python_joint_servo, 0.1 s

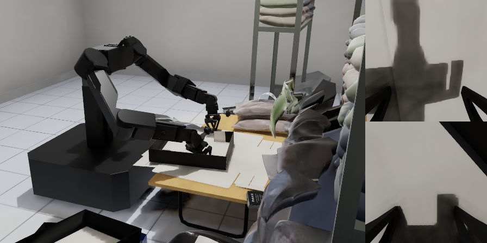R joints -50 28 72 -67 -52 23 39, 519 -78 16, 27 50 -82, 88 -48 0, 79. L joints 37 -36 -49 84 67 36 -69, 477 246 25, 17 -20 -96, 9 -97 22, 99. Camera 1005 -1658 793, -33 88 -34, 94 35 0
right.servo_j([-0.880, 0.485, 1.251, -1.165, -0.916, 0.398, 0.681])
right.gripper.move(0.079)
left.servo_j([0.648, -0.636, -0.859, 1.458, 1.174, 0.622, -1.213])
left.gripper.move(0.099)

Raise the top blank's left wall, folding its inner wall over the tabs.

right.servo_j([-0.882, 0.475, 1.261, -1.156, -0.909, 0.400, 0.692])
right.gripper.move(0.080)
left.servo_j([0.651, -0.626, -0.877, 1.477, 1.163, 0.683, -1.220])
left.gripper.move(0.100)
